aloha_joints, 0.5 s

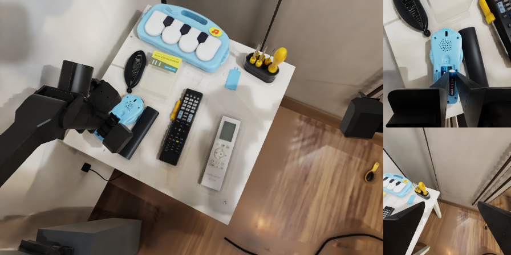R joints -1 69 74 -44 1 0, 352 -318 300, 78 -3 -63, -3 -100 1, 86. L joints -10 98 63 -37 10 28, 350 220 61, 26 -22 -94, -63 -78 1, 8. Camera 154 0 762, 26 2 -96, 8 -100 0
[-0.171, 1.714, 1.092, -0.650, 0.172, 0.482, 0.09, -0.015, 1.207, 1.300, -0.766, 0.011, 0.005, 1.00]

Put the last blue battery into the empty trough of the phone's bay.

[-0.154, 1.750, 1.087, -0.622, 0.197, 0.519, 0.06, -0.015, 1.207, 1.300, -0.766, 0.011, 0.005, 1.00]
